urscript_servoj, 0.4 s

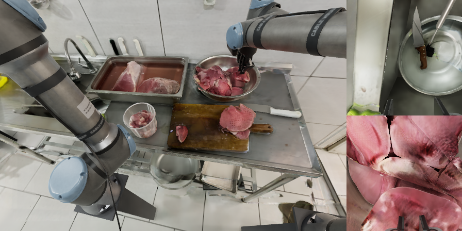R joints -58 -122 -81 -67 90 -78, 650 -138 366, -1 0 -100, 94 33 -1, 19. L joints -30 -104 -96 -82 88 319, 380 765 424, -7 -19 -98, 98 19 -10, 51. Camera -51 21 919, 56 19 -81, 20 -98 -10
servoj([-1.0145, -2.1311, -1.4165, -1.1773, 1.5739, -1.3618]) # right
rq_move(198) # right
servoj([-0.5188, -1.8190, -1.6703, -1.4241, 1.5328, 5.5627]) # left
rq_move(107) # left

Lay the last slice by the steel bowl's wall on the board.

servoj([-0.8951, -1.9717, -1.4341, -1.3078, 1.5703, -1.1533]) # right
rq_move(255) # right
rq_move(106) # left
